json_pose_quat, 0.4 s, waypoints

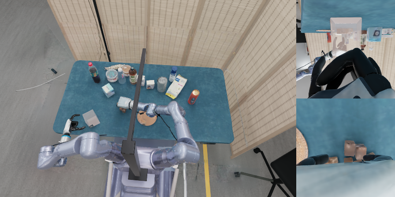R 392 170 65, -3 1 -100, 17 98 0, 65, tips -14 87 125, -24 141 140, -27 79 87, -39 82 70, -56 79 65. L 232 458 96, 59 -79 -17, 81 59 1, 95, tips 14 76 133, 26 159 138, 30 80 88, 41 82 68, 57 79 64. Camera -170 -46 1295, 47 3 -88, 10 -100 2
{"right": {"position": [0.392, 0.170, 0.065], "rotation": [0.013, -0.087, -0.996, -0.003], "gripper": 0.065, "thumb": [-0.014, 0.087, 0.125], "index": [-0.024, 0.141, 0.140], "middle": [-0.027, 0.079, 0.087], "ring": [-0.039, 0.082, 0.070], "little": [-0.056, 0.079, 0.065]}, "left": {"position": [0.232, 0.458, 0.096], "rotation": [0.578, 0.349, 0.680, -0.286], "gripper": 0.095, "thumb": [0.014, 0.076, 0.133], "index": [0.026, 0.159, 0.138], "middle": [0.030, 0.080, 0.088], "ring": [0.041, 0.082, 0.068], "little": [0.057, 0.079, 0.064]}}

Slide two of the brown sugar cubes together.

{"right": {"position": [0.394, 0.184, 0.059], "rotation": [-0.001, -0.087, -0.996, -0.002], "gripper": 0.066}, "left": {"gripper": 0.101}}
